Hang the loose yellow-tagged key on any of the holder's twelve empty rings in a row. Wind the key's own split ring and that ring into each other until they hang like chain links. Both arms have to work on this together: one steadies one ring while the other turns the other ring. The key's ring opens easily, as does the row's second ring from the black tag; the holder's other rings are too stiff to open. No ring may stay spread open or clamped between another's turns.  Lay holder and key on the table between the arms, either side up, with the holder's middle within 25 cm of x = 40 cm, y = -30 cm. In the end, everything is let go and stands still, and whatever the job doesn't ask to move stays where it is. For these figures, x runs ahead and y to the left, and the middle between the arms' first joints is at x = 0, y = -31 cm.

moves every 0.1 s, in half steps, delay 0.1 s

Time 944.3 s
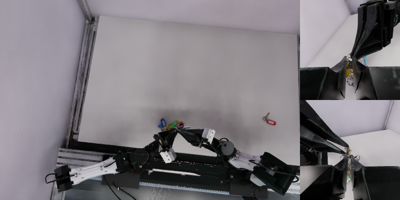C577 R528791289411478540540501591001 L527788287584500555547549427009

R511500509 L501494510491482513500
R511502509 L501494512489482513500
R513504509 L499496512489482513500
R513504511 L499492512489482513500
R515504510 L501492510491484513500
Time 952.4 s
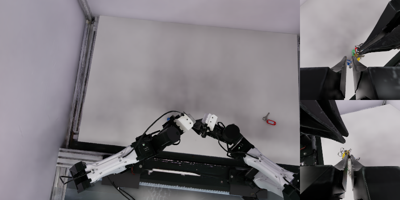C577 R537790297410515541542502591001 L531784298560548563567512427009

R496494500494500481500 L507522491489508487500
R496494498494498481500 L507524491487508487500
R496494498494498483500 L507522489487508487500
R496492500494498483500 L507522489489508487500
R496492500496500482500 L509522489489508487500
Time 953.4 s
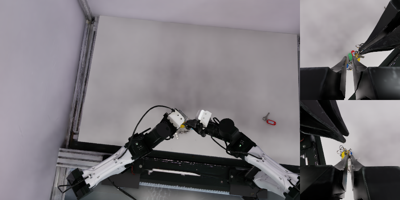C577 R537790297415534540543502590001 L530786299568543559567495426009

R492492503496498482500 L509520489488510485500
R494492503496498482500 L509520489488510485500
R494492503496498482500 L509522489488510485500
R494492503496498482500 L511520489488510485500
R494494503496498482500 L511520489488510485500
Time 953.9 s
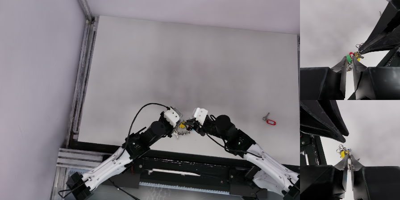C577 R537789298418542538543502590001 L530786299572539557566487426009

R494494501496498482500 L509520489489510487500
R494494501496498482500 L509520487488510485500
R494492501496498482500 L509518487488510485500
R494492501496498482500 L511520487488510485500
R496492500496498482500 L511520489488510485500
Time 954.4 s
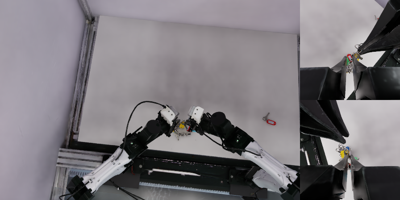C577 R536789298422551536543501590001 L529787299576536555564478426009

R496492500496498482500 L511520489488510485500
R496494500496498482500 L509520489490510485500
R496494500497498486500 L509516487491510489500
R498494498499498490500 L511514487493510493500
R498494498499498494500 L511512487496510496500
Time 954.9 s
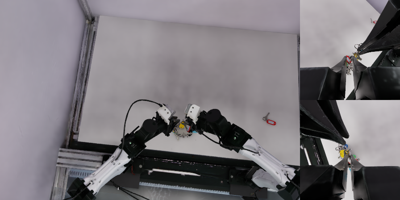C577 R536789298427559535543501590001 L529787299579531553561470427009

R498492498502496496500 L511516487496508498500
R496490500 L509518489496508500500
R494490501 L507518491496506500500
R494492501 L505514493496504500500
R496496500 L504508496
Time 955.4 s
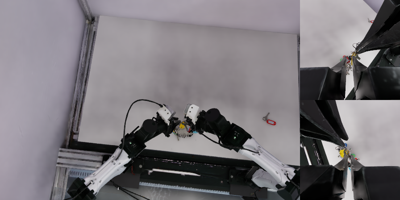C577 R535789298427560534542499591001 L530789298581531550558469425009

L502504498
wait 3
L489500509499500512500
L476498519500498522500
L466494526499500530500
L459484530504500536500
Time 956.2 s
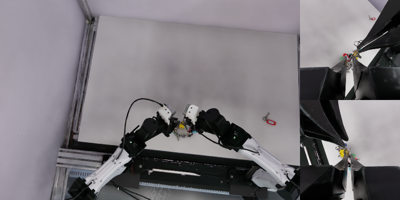C577 R535789298427560534542499591001 L529790299579535550560469426009

L457484529504502538500
L456492521502502542500
L454494521502502542500
L452496521500502542500
R500498500500500500500 L448496523501500544500
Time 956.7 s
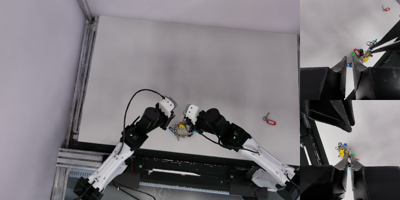C577 R535789298427560534542499591001 L523788306570551550565483426009

R500498500498500498500 L446494526501500544500
R500498500498500496500 L437496531502500534500
R500500500497500492500 L425498536502500524500
R502504498495500488500 L417498537502500516500
R504506498492502485500 L425492532503506510500
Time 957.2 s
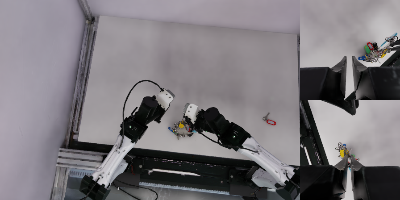C577 R535787299428561533542499591001 L513789313559562552570493429009

R504508496492502481500 L437486531503512506500
R505510493490500479500 L441484530504514504500
R507512493489500475500 L445484530502514502500
R509514493487500471500 L447484530502516502500
R509514491487500469500 L449482527502516502500
